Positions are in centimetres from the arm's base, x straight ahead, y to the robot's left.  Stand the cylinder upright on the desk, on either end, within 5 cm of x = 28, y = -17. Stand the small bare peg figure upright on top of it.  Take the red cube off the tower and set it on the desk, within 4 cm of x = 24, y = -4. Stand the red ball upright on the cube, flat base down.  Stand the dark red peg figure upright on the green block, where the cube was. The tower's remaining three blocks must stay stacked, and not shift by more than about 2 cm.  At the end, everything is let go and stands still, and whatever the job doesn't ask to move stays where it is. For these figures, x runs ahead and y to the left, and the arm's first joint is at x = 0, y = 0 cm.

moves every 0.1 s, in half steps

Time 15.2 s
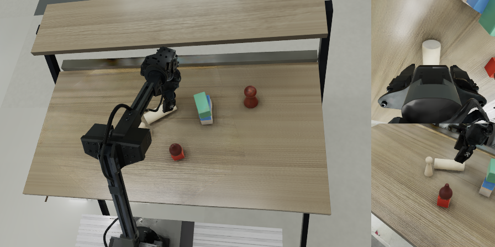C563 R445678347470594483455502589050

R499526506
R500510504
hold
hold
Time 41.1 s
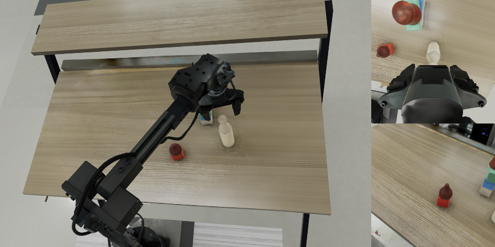C563 R486648321499600497401499485050

R498478496
R499488497
R499494497
R499494497
R499496497
hold
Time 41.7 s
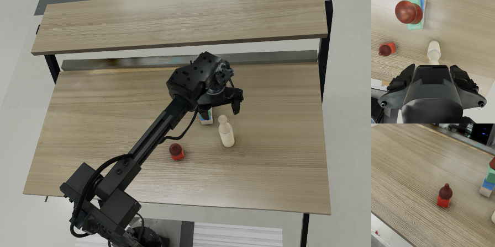C563 R486647320499600498401499485050

hold
hold
hold
hold
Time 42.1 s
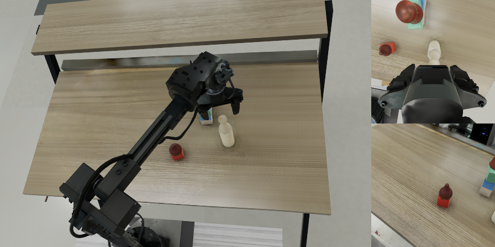C563 R486647320499600498401499485050

hold
hold
hold
hold
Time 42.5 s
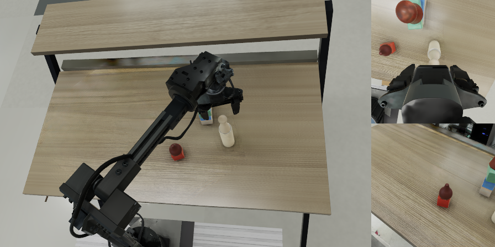C563 R486646320499600498401499485050

hold
hold
hold
hold
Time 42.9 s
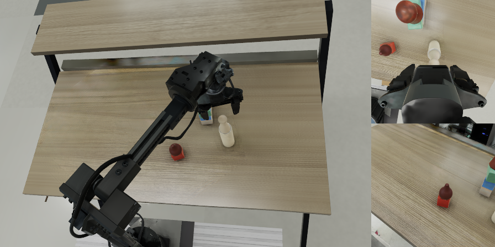C563 R486646320499600498401499485050

done
